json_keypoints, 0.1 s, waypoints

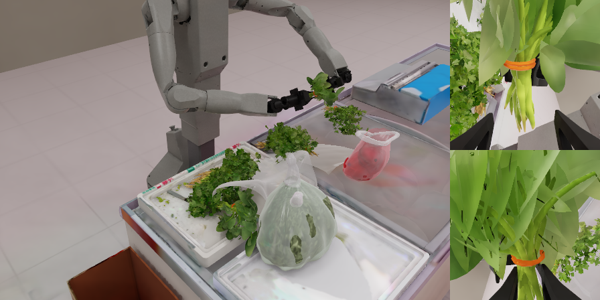R 566 230 237, 28 96 6, 56 -12 -82, 22. L 547 281 229, -10 -99 -8, -57 -1 82, 55. Base. Camera 1540 -1217 1082, -61 56 -56, 68 74 0
{"right": {"points": [532.5, 115.2, 230.3, 554.2, 232.6, 254.5, 578.0, 227.7, 219.9]}, "left": {"points": [559.2, 399.7, 238.3, 526.0, 280.4, 259.9, 568.9, 280.9, 198.2]}, "base": [0.0, 0.0, 0.000]}

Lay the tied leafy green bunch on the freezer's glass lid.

{"right": {"points": [532.8, 114.5, 230.5, 556.2, 231.6, 253.2, 577.9, 227.1, 221.3]}, "left": {"points": [558.4, 378.1, 234.8, 524.3, 259.3, 257.8, 567.5, 258.8, 196.0]}}
